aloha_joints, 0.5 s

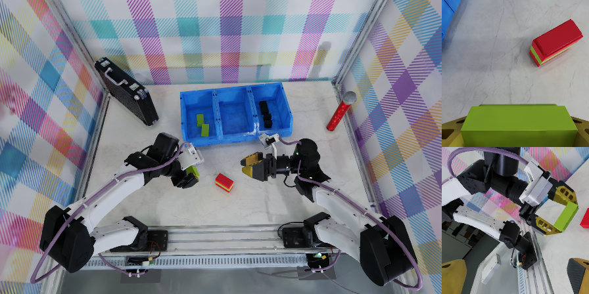R joints 23 57 23 30 -67 45, 176 -66 244, 0 100 -3, 66 -3 -75, 78. L joints -31 66 46 -39 17 29, 215 116 130, 24 -51 -83, -90 -43 -1, 63. Camera -156 3 957, 49 1 -87, -2 -100 -2
[-0.547, 1.156, 0.797, -0.680, 0.304, 0.501, 0.67, 0.395, 1.001, 0.407, 0.521, -1.177, 0.784, 0.83]

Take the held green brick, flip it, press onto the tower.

[-0.612, 0.992, 0.511, 0.175, 0.750, 0.718, 0.23, 0.407, 0.997, 0.412, 0.571, -1.165, 0.792, 0.83]
